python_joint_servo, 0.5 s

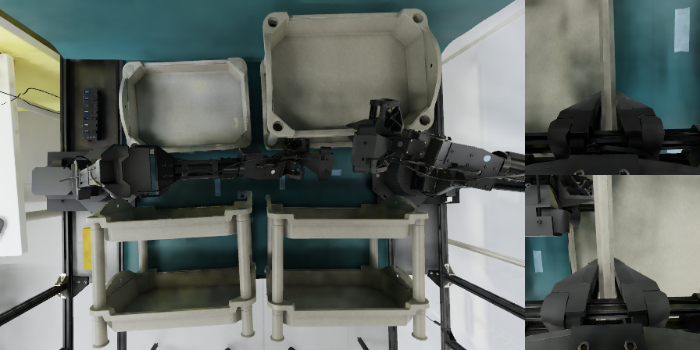R joints -12 -37 37 -18 63 -13, 107 -221 248, 37 43 -82, 91 0 41, 9. L joints 3 40 -17 34 37 -13, 102 -155 53, 36 -52 -78, -91 -1 -42, 14. Camera -14 5 857, 3 -3 -100, -2 -100 3
right.servo_j([-0.204, -0.654, 0.650, -0.315, 1.091, -0.222])
right.gripper.move(0.009)
left.servo_j([0.056, 0.699, -0.294, 0.590, 0.653, -0.228])
left.gripper.move(0.014)

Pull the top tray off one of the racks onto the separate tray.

right.servo_j([-0.172, -0.655, 0.594, -0.380, 1.147, -0.196])
right.gripper.move(0.000)
left.servo_j([0.043, 0.723, -0.307, 0.574, 0.658, -0.217])
left.gripper.move(0.000)
